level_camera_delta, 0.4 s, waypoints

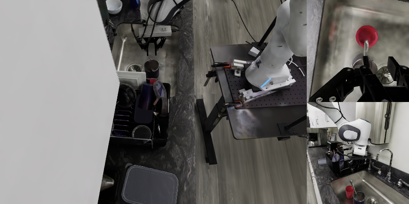R -11 783 678, 1 97 -23, -100 -1 -9, 35. Camera 926, 0 89 46, 100 0 0

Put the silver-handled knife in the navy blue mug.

R504503502504501497499
